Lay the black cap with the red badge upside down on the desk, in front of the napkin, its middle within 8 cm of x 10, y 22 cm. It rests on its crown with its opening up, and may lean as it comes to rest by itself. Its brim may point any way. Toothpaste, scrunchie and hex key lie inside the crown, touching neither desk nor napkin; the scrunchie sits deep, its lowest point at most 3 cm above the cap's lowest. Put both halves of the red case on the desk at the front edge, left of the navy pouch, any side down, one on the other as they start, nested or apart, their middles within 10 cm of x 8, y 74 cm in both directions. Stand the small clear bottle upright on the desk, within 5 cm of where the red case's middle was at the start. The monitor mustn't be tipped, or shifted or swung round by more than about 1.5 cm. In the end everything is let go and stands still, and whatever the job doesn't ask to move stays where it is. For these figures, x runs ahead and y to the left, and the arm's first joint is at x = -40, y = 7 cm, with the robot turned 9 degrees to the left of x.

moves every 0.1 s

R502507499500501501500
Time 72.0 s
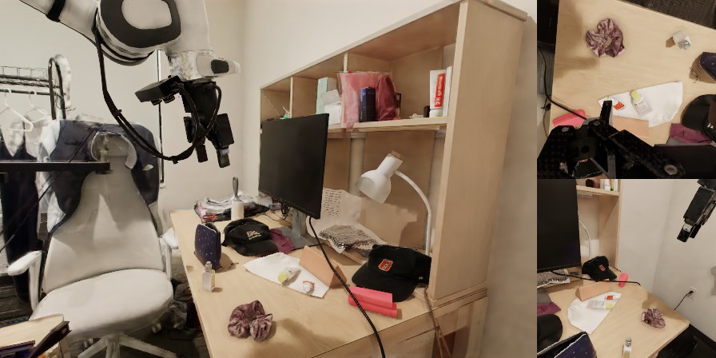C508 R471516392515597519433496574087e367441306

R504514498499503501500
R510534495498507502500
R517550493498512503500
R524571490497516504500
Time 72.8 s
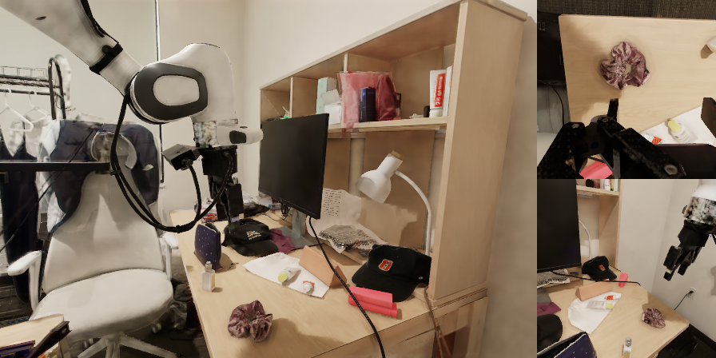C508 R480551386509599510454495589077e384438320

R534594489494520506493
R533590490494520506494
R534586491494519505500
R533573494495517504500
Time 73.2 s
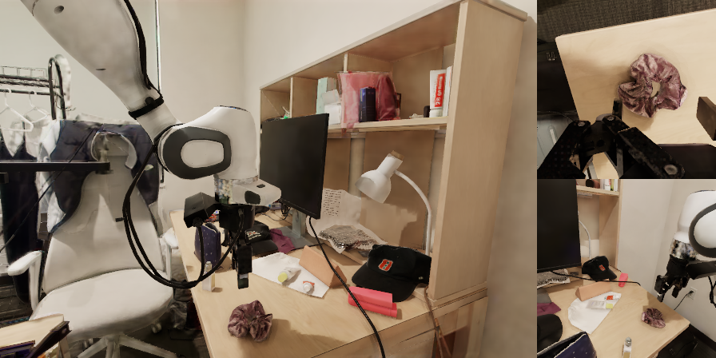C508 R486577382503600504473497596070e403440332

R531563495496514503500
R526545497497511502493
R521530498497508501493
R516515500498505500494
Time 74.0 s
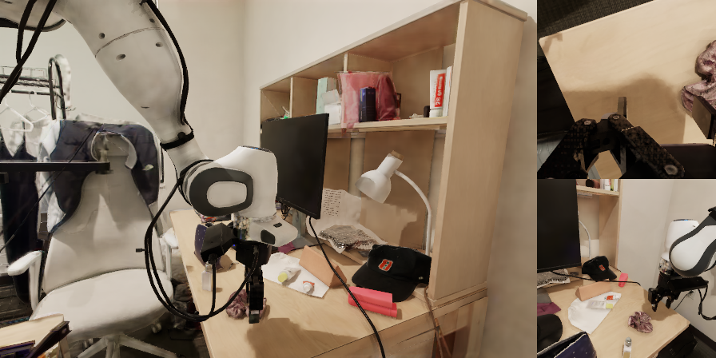C508 R493593381499600500484499599063e419447340

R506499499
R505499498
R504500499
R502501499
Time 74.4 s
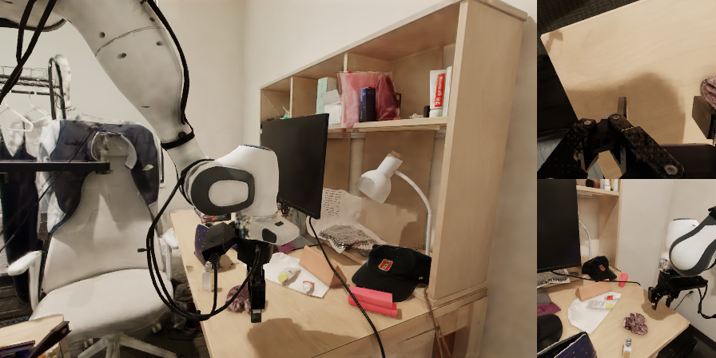C508 R494592381500600500485500599063e419447340

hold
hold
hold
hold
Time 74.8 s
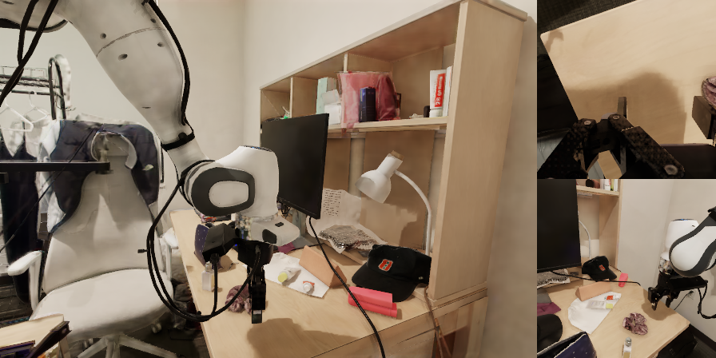C508 R494593381500600500485500599063e419447340

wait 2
R498500506
R496500513
R491501530500499500500
R486502546
R483503553500498500500
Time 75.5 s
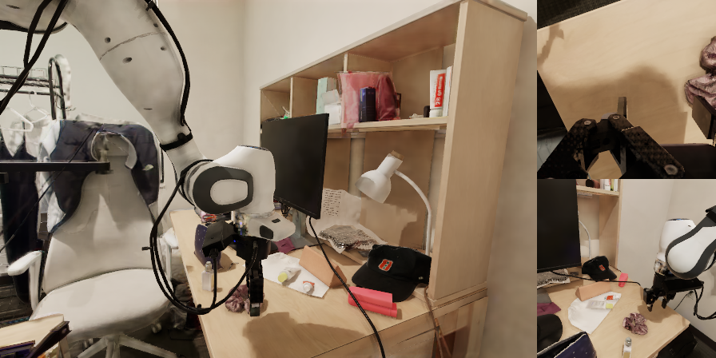C508 R492593388501600500484500599063e419448342

R483504553
R487504540
R492503527500499501500
R496502514
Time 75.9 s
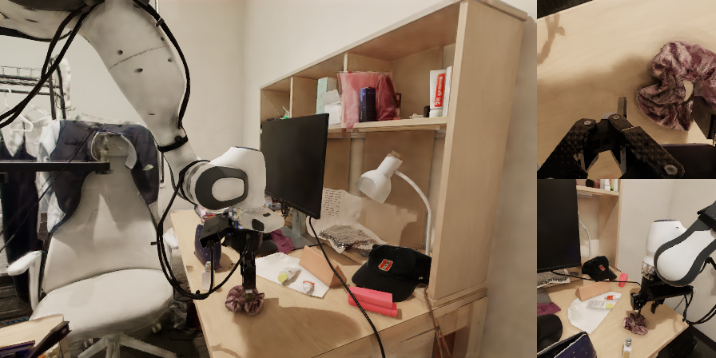C508 R488593400501600500483500599063e419449346

R498501506
R498500503
R497500502
R496499502
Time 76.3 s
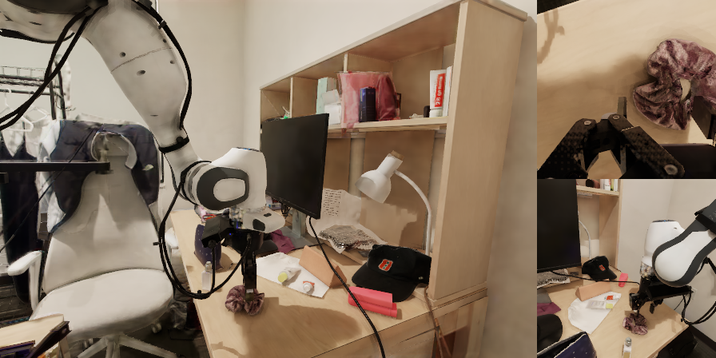C508 R488594401501600501483500599063e420450347

R496499501
R497499501
R498499500
hold
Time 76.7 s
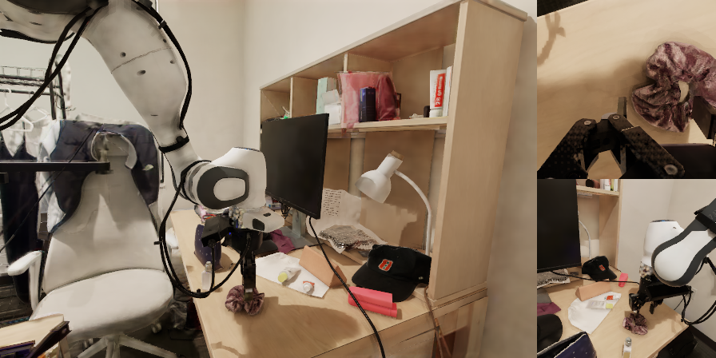C508 R488594401500600500483500598063e420450347

hold
hold
R499506500
R499511500
R499519500
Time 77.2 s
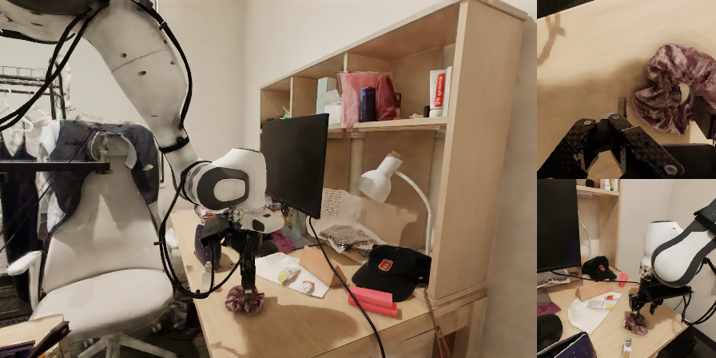C508 R487595401500600500483500598063e420450348

R500526500
R502528502
R503528502
R504523503
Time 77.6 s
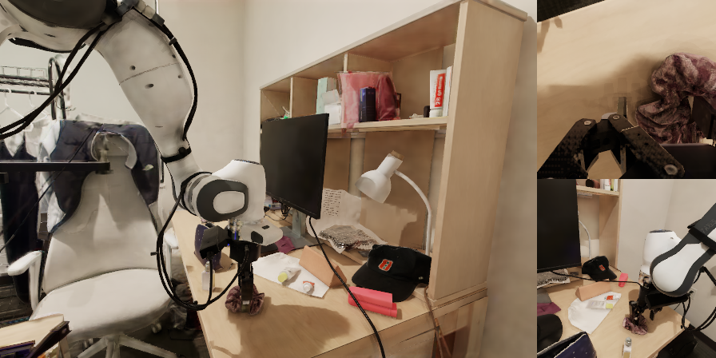C508 R486601400499600499483501598063e423453350

R505517503
R505512503
R505509503
R505507503
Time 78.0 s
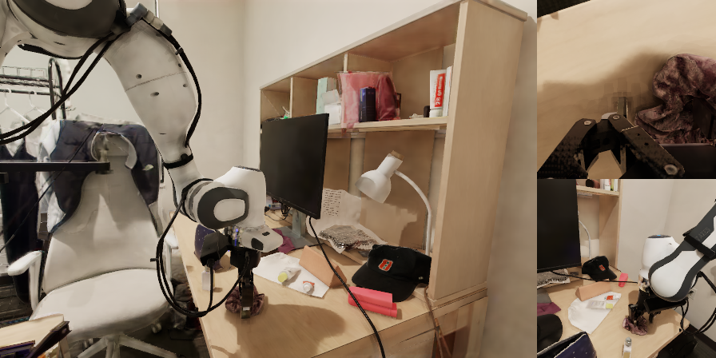C508 R486605401499600499483501598063e425455351

R504505502
R504504502
R504504502
R504504502
R503504502
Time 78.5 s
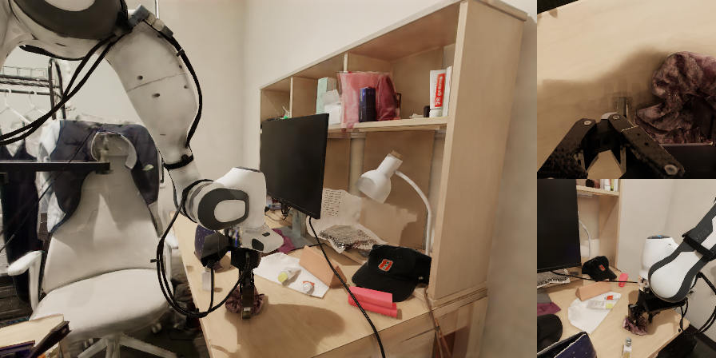C508 R487605401499600499483500598063e426455352

R503504501
R502502500
hold
hold
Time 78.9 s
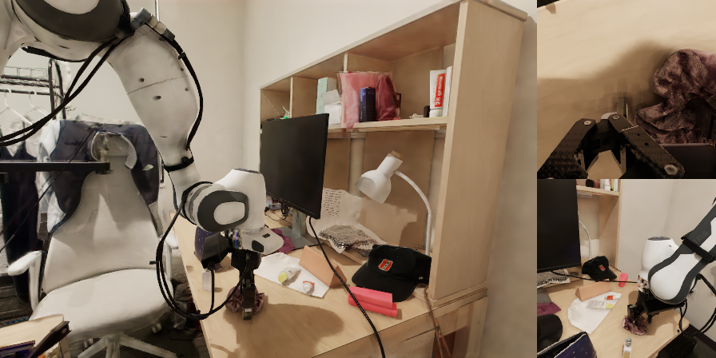C508 R487606402500600500483500598063e426456352

hold
hold
hold
R499500499500500500460
R499500499500500500460
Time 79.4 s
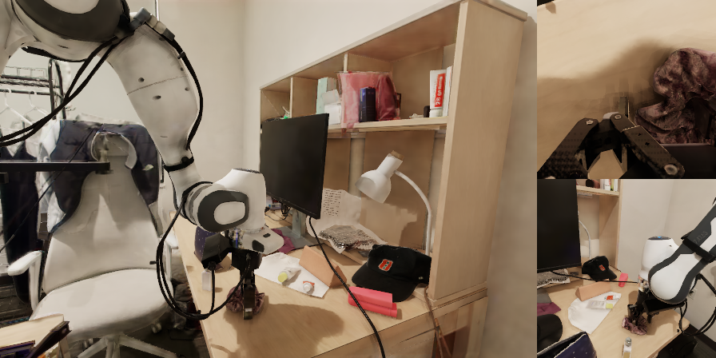C508 R488606401501600500483500599056e426456352

R498499499500500500460
R496499499499499501460
R493497499499499501460
R493497500499499501460
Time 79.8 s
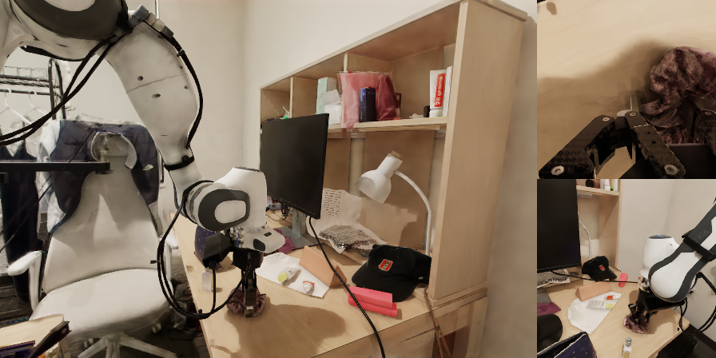C508 R489605401501600500483500599040e426455352

R493497499499499501460
R494497498
R495497497
R495497497
R495497497
R495498497
R495497497
R495497497
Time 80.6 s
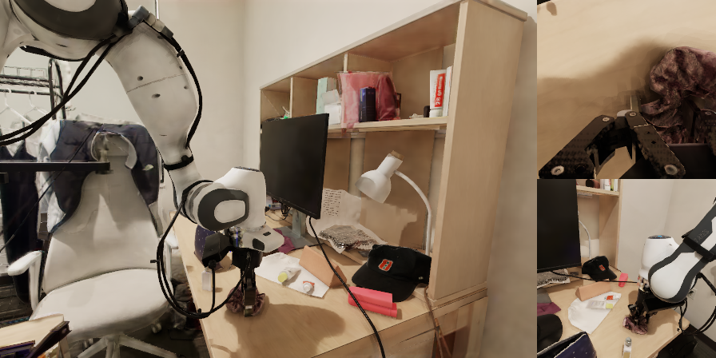C508 R488605401501600500483500599040e425455352

R496497497
R497498498
R499498499
R501498500
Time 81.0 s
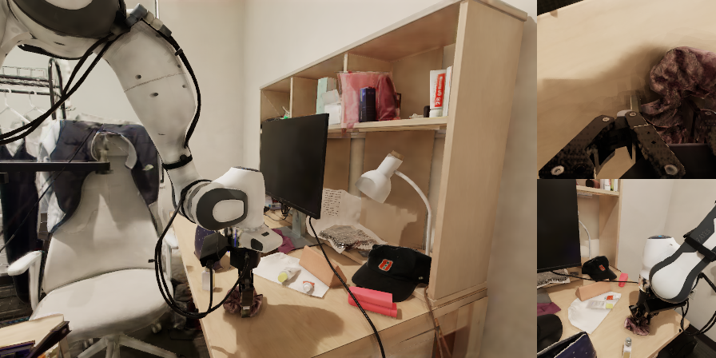C508 R487605401500600499483501598040e425455352

R502498501
R502498501
R502499501
hold
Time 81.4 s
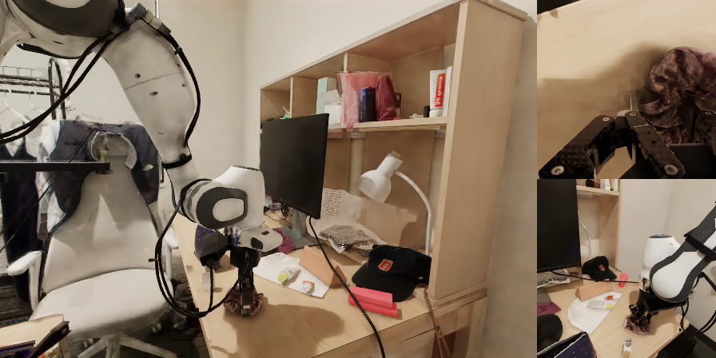C508 R487604401500600499482501598040e425455352

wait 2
R502494500
R502488500
R511481495
R520475491
R538478482501505500490
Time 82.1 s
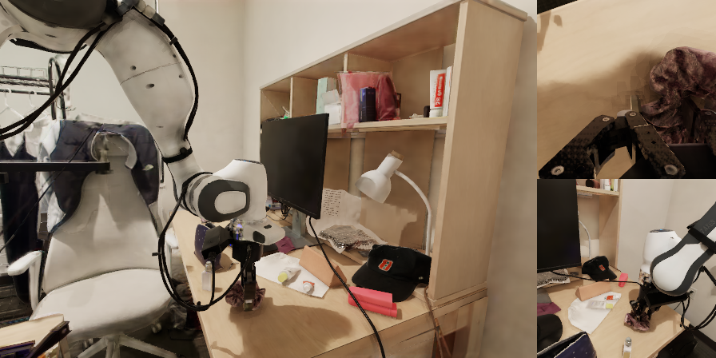C508 R489599399500600499484501599040e423453349

R554483475501509500490
R567492469501512500490
R574499468501514501490
R571508474502515502490
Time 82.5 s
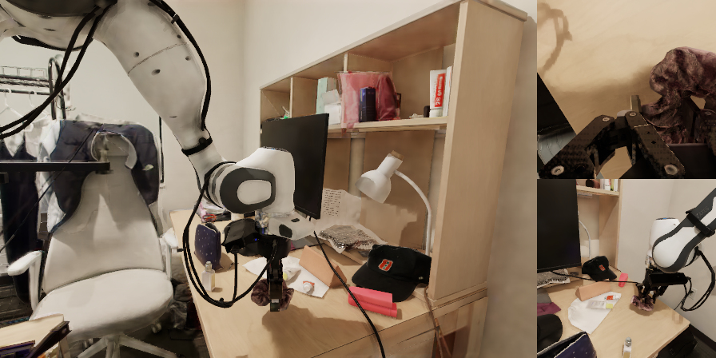C508 R507593389502600498498502600040e426453346

R566514480502515502490
R555523488503510502490
R546529493502506502490
R535531499502502502490
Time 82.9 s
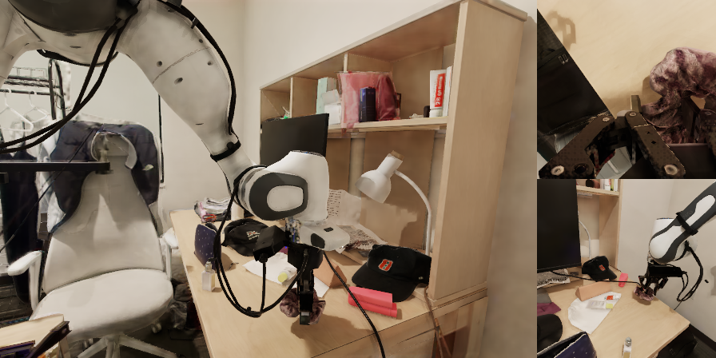C508 R522596382502600498509502600040e434459346

R527532502502500502490
R519528505503499502490
R513525506503499502490
R510519506503499501490
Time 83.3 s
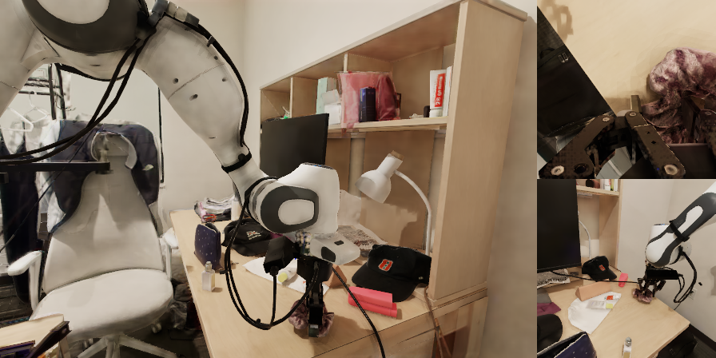C508 R526601381500600497510503599040e439463347

R509514507503499501490
R508510507504498500517
R508509506504498500518
R507509506504498500517
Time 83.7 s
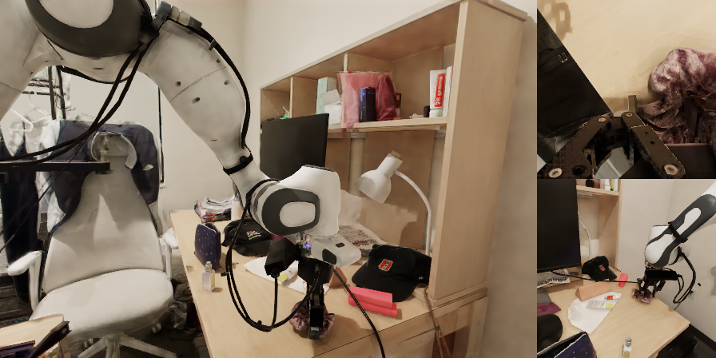C508 R526602381500600498510502599050e440464348

R507509506503499500512
R507509505
R506507504
R504505502
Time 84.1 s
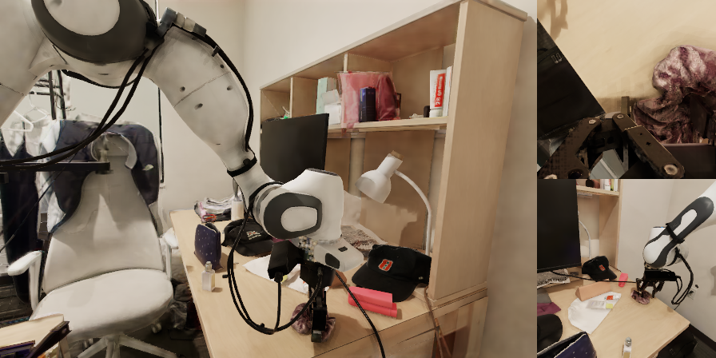C508 R527604382500600500509500600058e441466348

R502502501
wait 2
R499498499
R499498499
R498498499
R498498499
R498498499
R498498499
R498498499
R498498499
R498498499
R498498499
R498498499
R498499499
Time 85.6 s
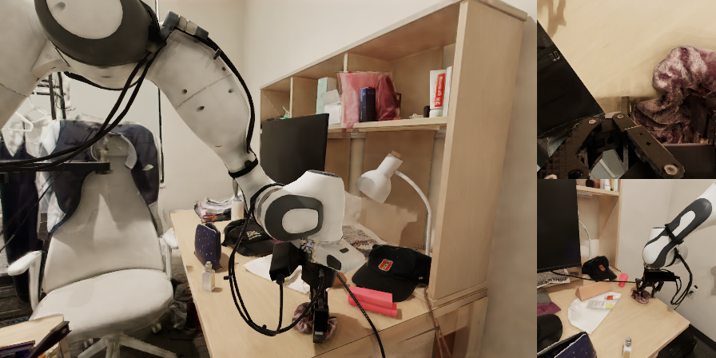C508 R528605383500600500509500600058e441466348

R498499499
R498500499
R498500499
hold
hold
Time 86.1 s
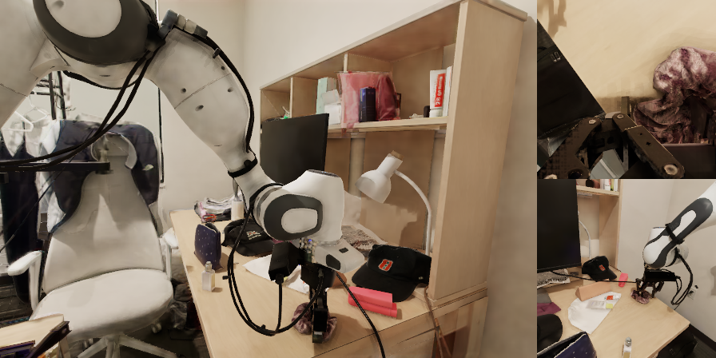C508 R528604382500600500509500600058e441466348

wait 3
R500492501
R500484500
R500469501
R499456500
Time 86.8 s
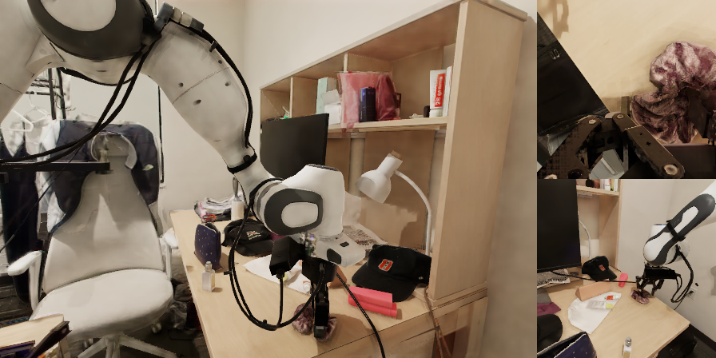C508 R529600383501600501509499600058e440464348

R508456507499502500500
R500500500500500500500
R500500500
R498510498
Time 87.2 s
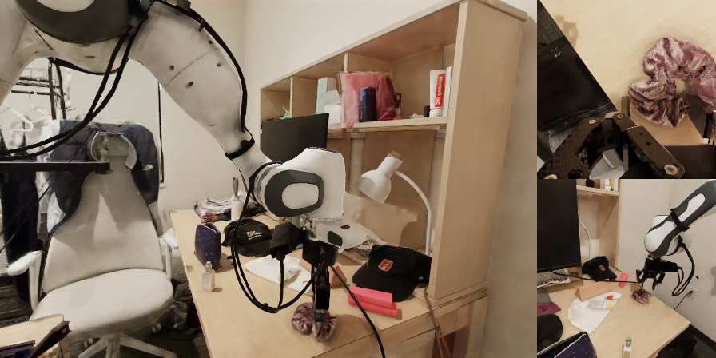C508 R528593383502600501509499600058e437461346

R502507500
R504505501
R504505501
R509503504500501499500
R515502508500502498500
R530498518499506495500
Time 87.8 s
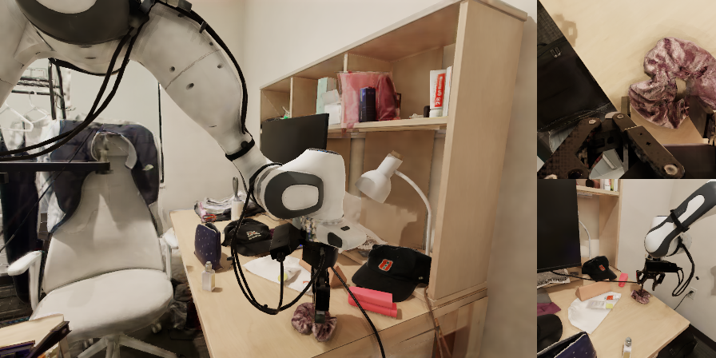C508 R529593384502600501510498600058e437462347

R542495528498509493500
R558492540496513490505
R569491547495515489505
R573492548494516489500
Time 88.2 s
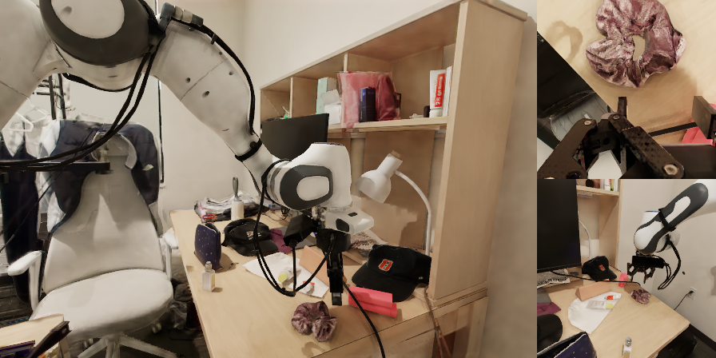C508 R543589395512599500521497598063e440468353

R573493545493515490500
R565496537493514491500
R558498530494512492500
R544501521495509494507
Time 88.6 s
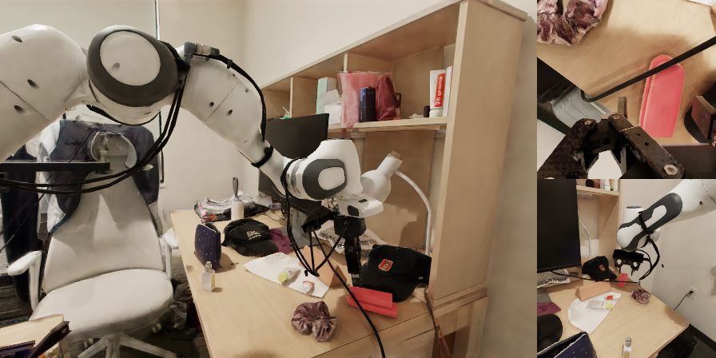C508 R559586407521598496533497594063e444480361

R534501514495507496507
R522502506496505498506
R515501502496503499500
R509501499496502500500
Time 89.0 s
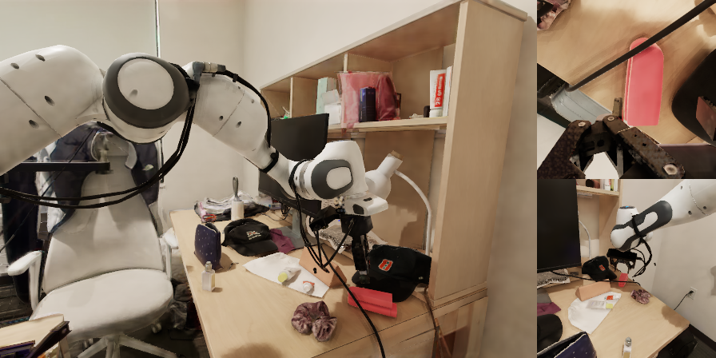C508 R564586410523597494536497593070e447487363

R506501497496502500500
R504501497497502500500
R504501496497502500500
R503501497
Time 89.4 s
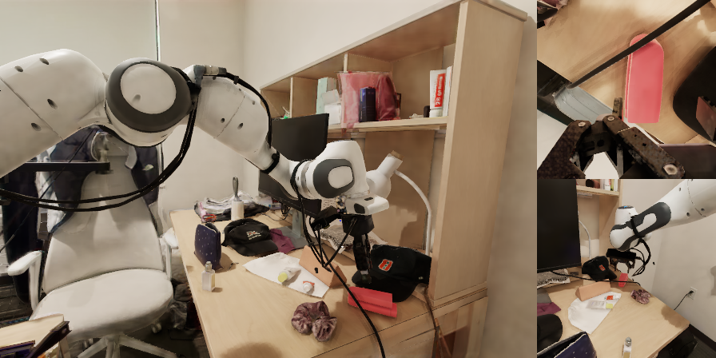C508 R565586410523597492537499593070e448488364

R502501498
hold
hold
hold
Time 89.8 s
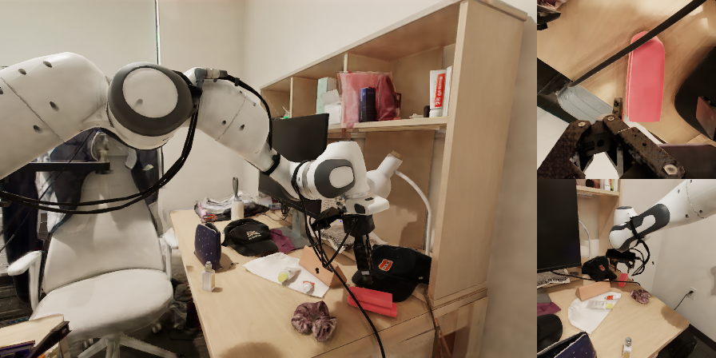C508 R566587410523597490538500593070e448490364

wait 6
R499505499
R498510498
R498522495
R498533493
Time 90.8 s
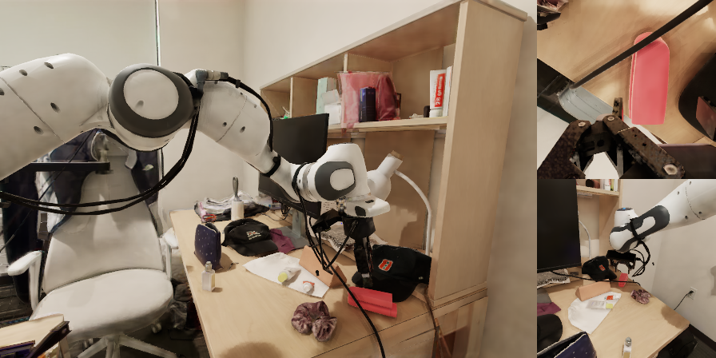C508 R565589409522597490538501592070e448491364

R500537493
R502537495
R504531498
R505525500
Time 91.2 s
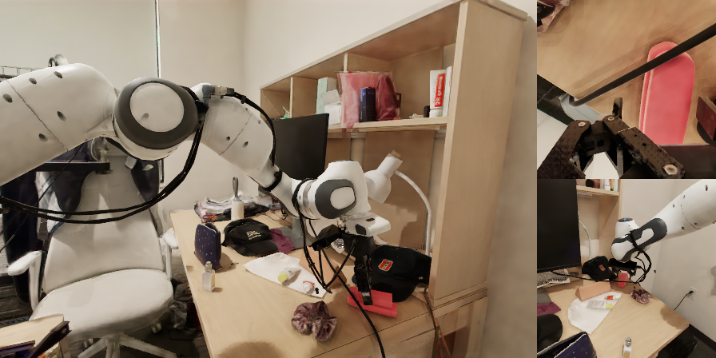C508 R565599406522597488538503592070e450495364

R505517503
R506512504503499499500
R506507505503499499500
R506504506503499499500
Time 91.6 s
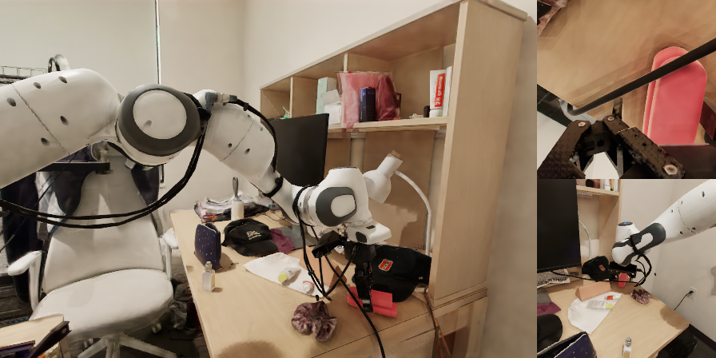C508 R566603405521597488538503592070e451497364

R505502506503499499500
R504502506
R504502505502499499460
R503502505502499499460
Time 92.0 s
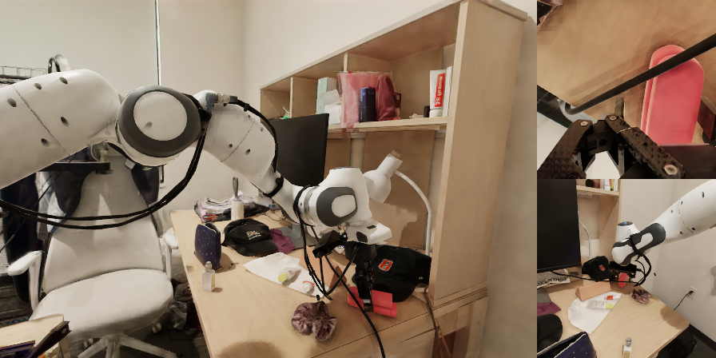C508 R566603406522597489538502592062e451497364

R503503504502499499460
R502502503502499499460
R501502502501499500460
R500501501501499500460
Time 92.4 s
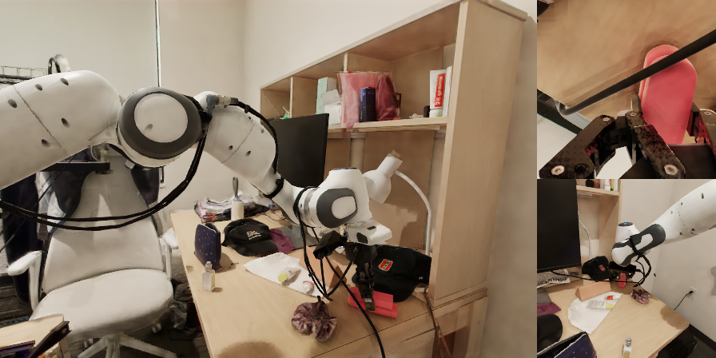C508 R567603406523597490538500592040e451498364

R500501501501499500460
R499501501501499500460
hold
hold
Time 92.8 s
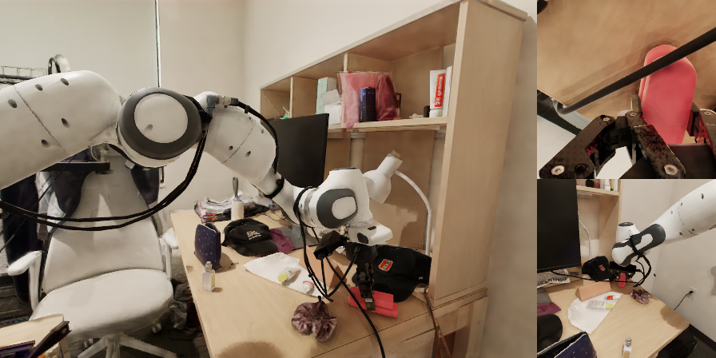C508 R567603407523597491537500593040e451498364

R498501500
R498501499
R498501499
R498501499
R498501499
R498501499
R498501499
R503497497
R509494494
R512482493
R516471492
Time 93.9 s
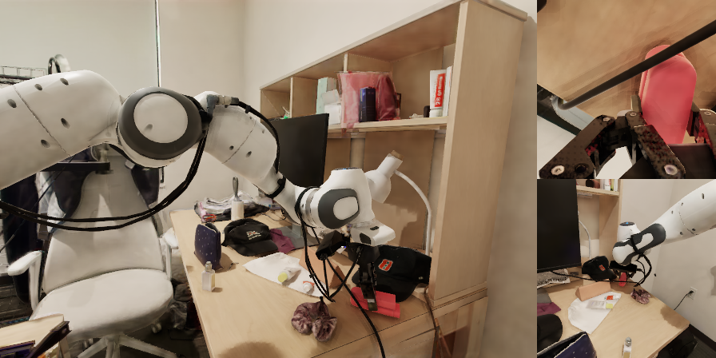C508 R568603406523597492537499593040e452498363

R510451497
R502435502499499502490
R489423510498496503490
R479416514498493503490
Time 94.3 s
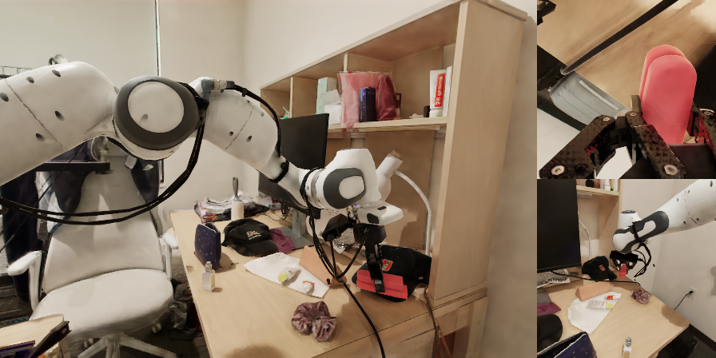C508 R571587407524597493534498594040e451493362

R463421525498491503490
R448431531498491503490
R432449539497489503490
R421463543496486503490
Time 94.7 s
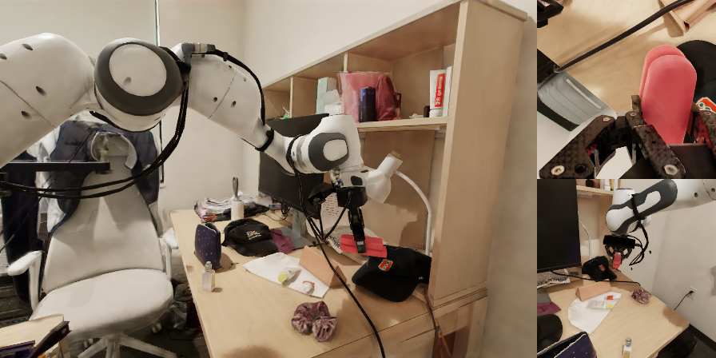C508 R560569421523597498524496597040e443480363

R415476544496486502490
R415483544496486501490
R417487543496487499490
R420488542496487498490
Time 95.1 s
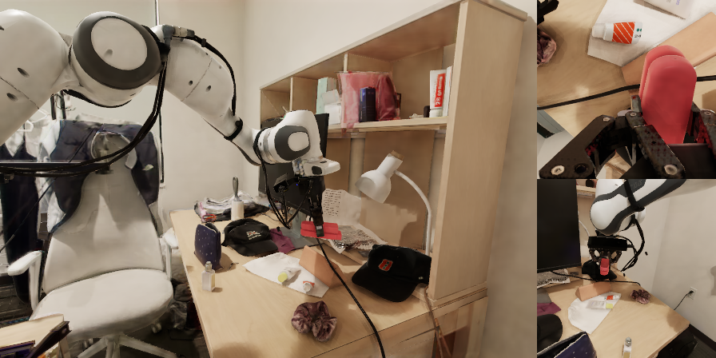C508 R535567439521598501508498600040e432470367

R422489542497489498490
R424488543497490497490
R426488544498490497490
R428488545498490497490
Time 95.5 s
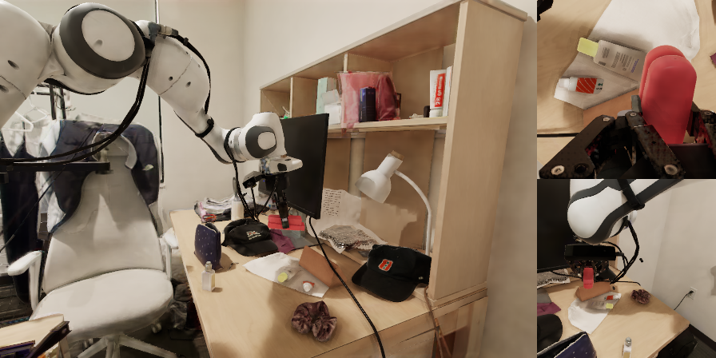C508 R510567456520598503493498600040e422465369

R429488545498490497490
R431488546498491496490
R433488547498491496490
R434488548498491496490
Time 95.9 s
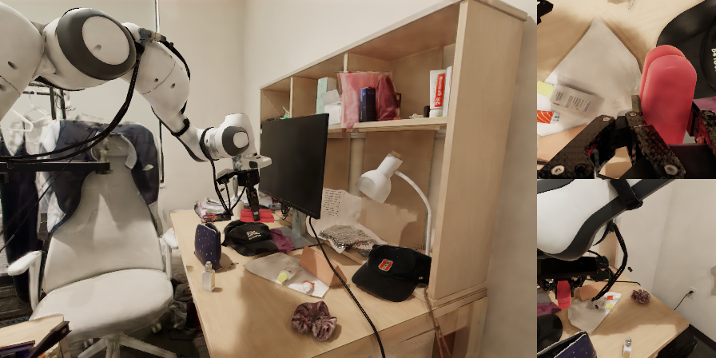C508 R486567473519598506480498598040e415464373

R435488549499491496490
R437488551499491496490
R439488554498491495490
R441490556498491495490
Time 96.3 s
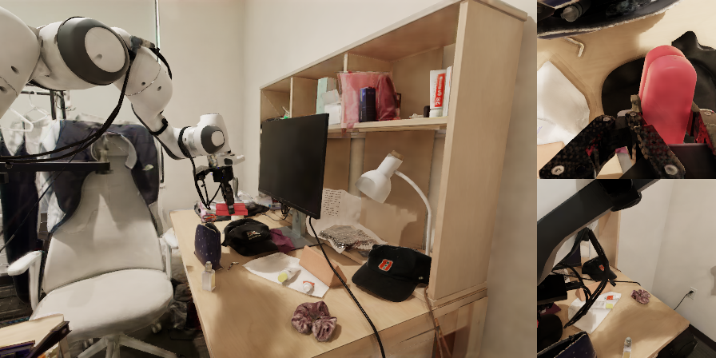C508 R462566489518598510466496594040e408465377

R443496558498490495490
R444502560498490496490
R448513559498490495490
R452523558498490495490
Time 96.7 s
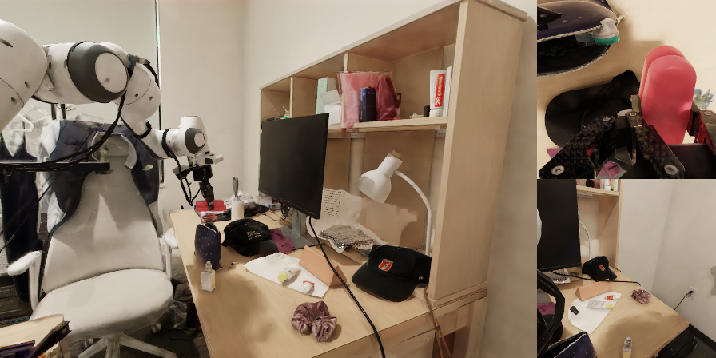C508 R439568505516598513453496588040e402472384

R463539550498491494490
R473551542498492494490
R485557533498493494490
R493558530500493494490
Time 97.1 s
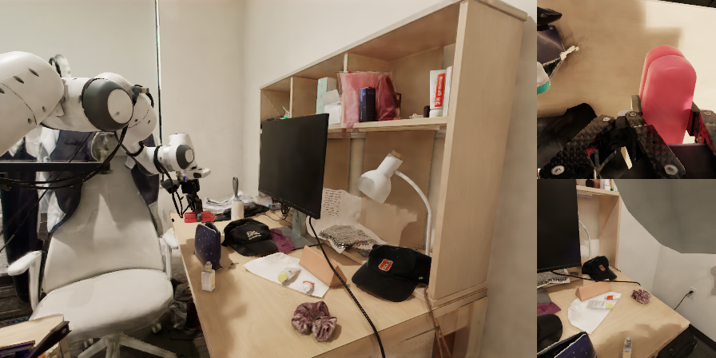C508 R425585515516598512445498583040e399485393

R501551524501495494490
R506544519501497495490
R509530515501498495490
R511518513501499495490
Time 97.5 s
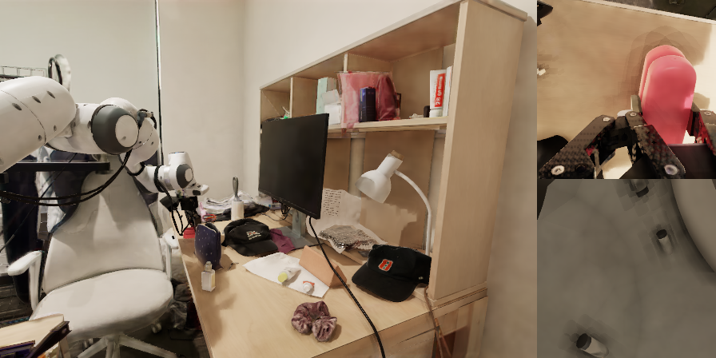C508 R423601518515598513442498581040e399496397

R511509511501500495490
R511504509501500495490
R510502507500500495490
R510502506500500495490
